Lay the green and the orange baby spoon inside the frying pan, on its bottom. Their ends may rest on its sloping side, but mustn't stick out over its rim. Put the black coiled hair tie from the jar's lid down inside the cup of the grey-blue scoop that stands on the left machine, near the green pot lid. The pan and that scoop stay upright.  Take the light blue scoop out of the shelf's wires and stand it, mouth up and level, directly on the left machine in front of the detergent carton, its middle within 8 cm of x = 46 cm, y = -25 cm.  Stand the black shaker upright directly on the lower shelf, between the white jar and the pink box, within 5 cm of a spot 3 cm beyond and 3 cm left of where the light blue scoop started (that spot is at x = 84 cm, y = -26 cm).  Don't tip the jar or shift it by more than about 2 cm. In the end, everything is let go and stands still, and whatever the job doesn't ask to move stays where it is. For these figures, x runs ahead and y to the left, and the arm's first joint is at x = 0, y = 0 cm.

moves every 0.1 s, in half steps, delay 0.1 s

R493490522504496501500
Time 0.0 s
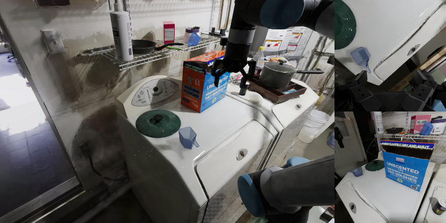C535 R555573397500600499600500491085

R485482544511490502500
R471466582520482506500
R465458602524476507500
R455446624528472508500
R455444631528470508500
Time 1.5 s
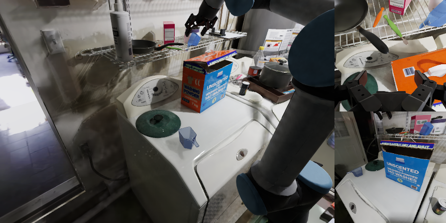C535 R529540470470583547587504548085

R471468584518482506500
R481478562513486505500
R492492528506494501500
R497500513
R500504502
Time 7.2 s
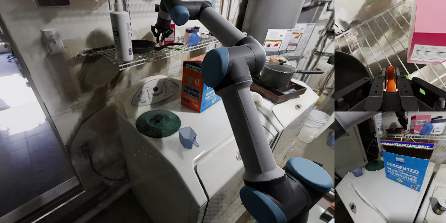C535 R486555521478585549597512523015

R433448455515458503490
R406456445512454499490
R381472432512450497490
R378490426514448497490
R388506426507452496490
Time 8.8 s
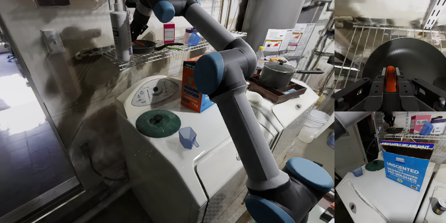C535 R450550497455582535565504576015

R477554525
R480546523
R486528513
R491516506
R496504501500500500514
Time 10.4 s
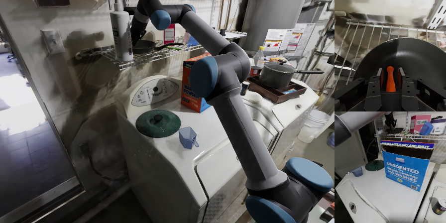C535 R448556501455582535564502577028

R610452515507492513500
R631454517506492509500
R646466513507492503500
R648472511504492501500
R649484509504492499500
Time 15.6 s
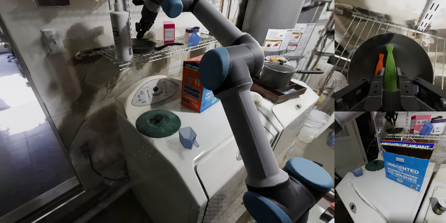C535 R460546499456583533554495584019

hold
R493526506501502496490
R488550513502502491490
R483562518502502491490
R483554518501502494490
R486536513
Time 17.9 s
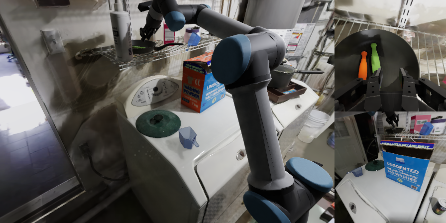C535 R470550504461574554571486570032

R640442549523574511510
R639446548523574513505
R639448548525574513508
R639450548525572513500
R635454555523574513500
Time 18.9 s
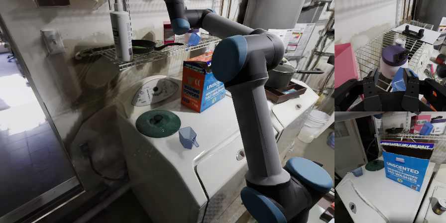C535 R526532532537546581591496460046

R538506551510536500500
R524504534506524501500
R509502512502510500500
R503500505
hold
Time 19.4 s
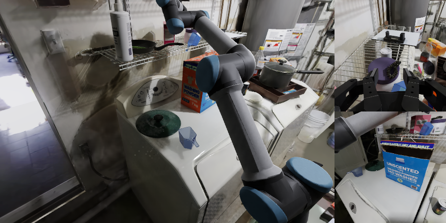C535 R533533541555542572579500439046

hold
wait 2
R510510508
R518524517
R526532525
R526530525500502500500
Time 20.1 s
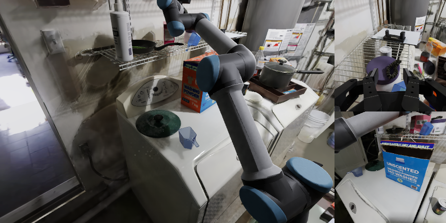C535 R535536543555542572579500439046

R524520524
R519518520
R512508516
R506506511
R503504505500500500460
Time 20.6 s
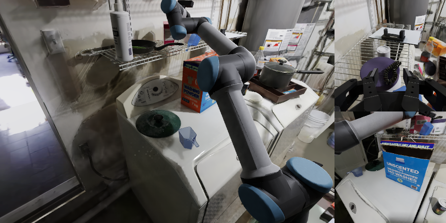C535 R539540547556542572579500438046

R503506503500500500460
R500504502500500500460
R500498500500500500472
R500500500500500500473
R500502500500500500473
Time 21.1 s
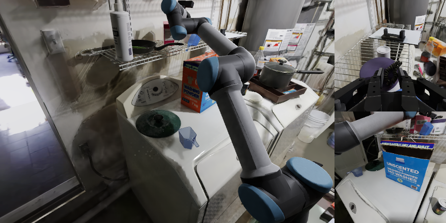C535 R540540548556541572579500438027

R498502500500500500473
hold
hold
hold
hold
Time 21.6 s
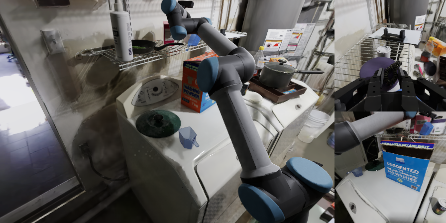C535 R540540548556541572579500438027

hold
R496480493
R493460485
R488458464500498502490
R486474446499496504490
R485496403496496509490
R483502375493498514490
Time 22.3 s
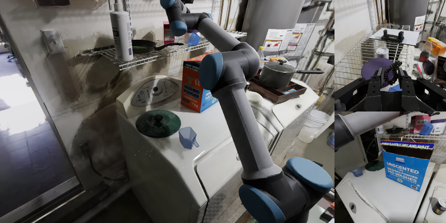C535 R538536541555543572580500439027

R481514348487502517490
R479514347485504517490
R478520343481506518490
R478522343481506518490
R478524343481506518490
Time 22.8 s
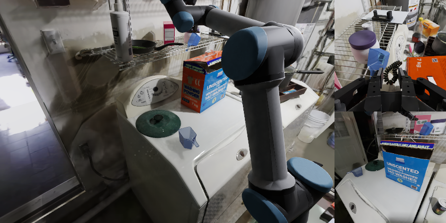C535 R533541508550558565578503437027

R478526343483506518490
R475528346483506518490
R473532346482506520490
R471540349480506521490
R472552351480506521490
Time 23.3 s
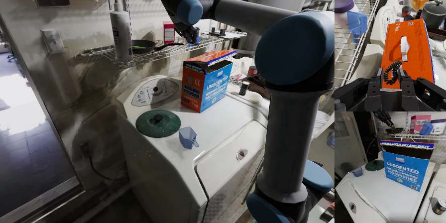C535 R528548474543573553574504433027

R475566358480504523490
R479576363480504523490
R486588370481504525490
R489594375481504525490
R492600379483502524490
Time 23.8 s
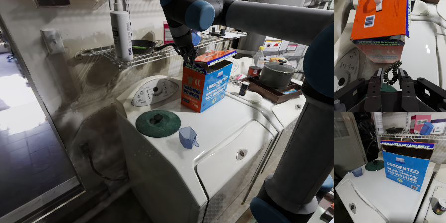C535 R523566443531587538571506429027

R492598379483502524490
R492598377483502524490
R492598379481504525490
R490600379481504525490
R491600381481504525490
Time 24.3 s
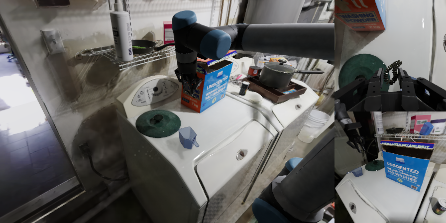C535 R521589416514596524568508427027

R491596393484502522490
R492592408486502519490
R496574442492500512490
R497556466495500507490
R500526490
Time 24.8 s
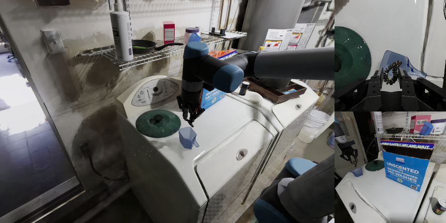C535 R519610396501599513565509425027

R499510494
hold
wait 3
R500518502499500504490
R501538504500500508490
R502552502499500506490
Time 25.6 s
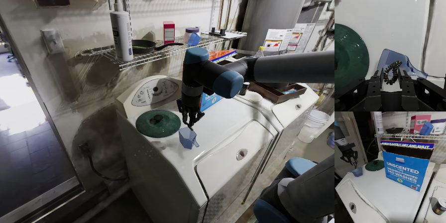C535 R519614395499599512565510425027

R500550500
R500550500
R500550502
R502546500
R500542500
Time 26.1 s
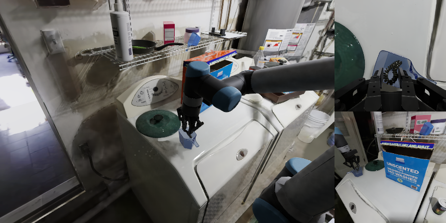C535 R519625395497599512565511425027

R500528500
R500518500
R502506500500500500514
R502506500500500500509
R500504500500500500509
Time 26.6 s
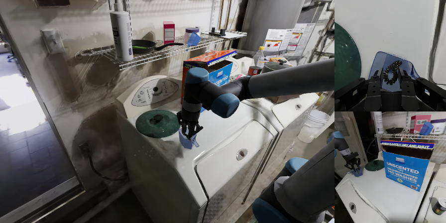C535 R519629395497599513565511425030

R500502500
hold
hold
hold
hold
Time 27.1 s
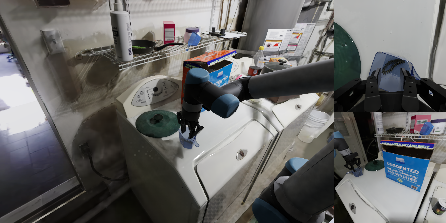C535 R519630395497599513565512425036

hold
R500480502
R500460502
R501430512502496498500
R503418524503494493500
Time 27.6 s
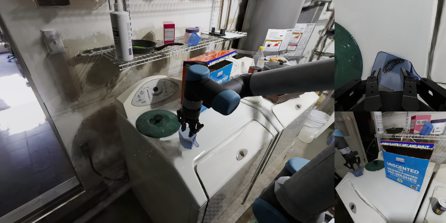C535 R519626395497599512565511425036

R507400560504482483500
R513394587507474474500
R516390611507464468500
R517394615509464467500
R515398617509462467495
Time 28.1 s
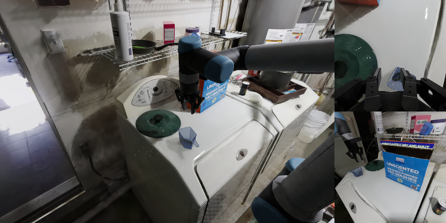C535 R521604411511598517578502438036

R515398617509464465495
R517398617507464466493
R518398619507464466500
R518400619509462465495
R516400619509462465500
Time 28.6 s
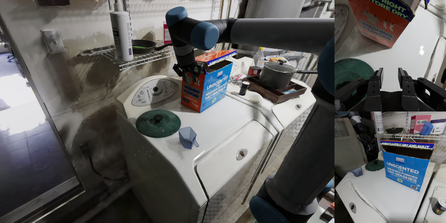C535 R525581438530591529591482462028

R518400621509462465495
R520402622507464468500
R523410626507464468500
R526414627507464468500
R525424634509462465500
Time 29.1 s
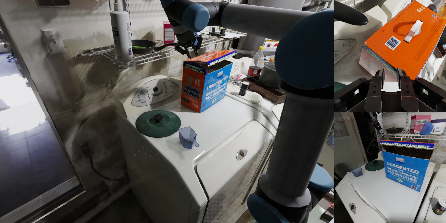C535 R529559466541579546591460488023

R524430640509464465500
R517444646508464463500
R512450649510466461500
R504462651511468457500
R501470653511470457500
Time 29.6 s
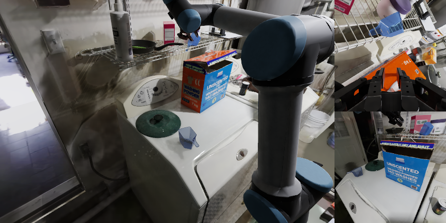C535 R533545498546562563576435508023

R502482643508474461500
R506488632507476468500
R512500594506486480500
R514508564504492489500
R510508528
